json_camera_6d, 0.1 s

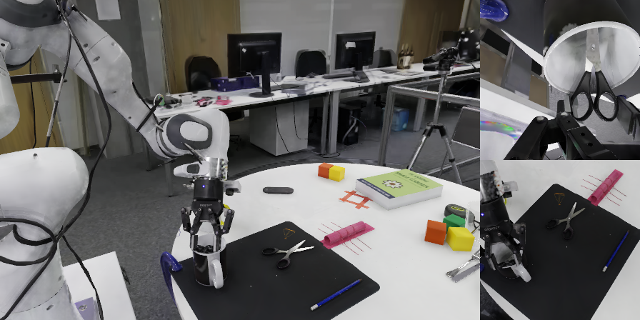R -85 212 804, -5 98 -19, 96 -1 -27, 51. Camera 615, -3 -93 -37
{"arm": {"position": [-0.085, 0.212, 0.804], "rotation": [0.265, 0.195, 0.944, 0.963, -0.006, -0.269], "gripper": 0.051}}

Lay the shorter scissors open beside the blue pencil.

{"arm": {"position": [-0.085, 0.212, 0.804], "rotation": [0.264, 0.194, 0.945, 0.963, -0.005, -0.268], "gripper": 0.010}}
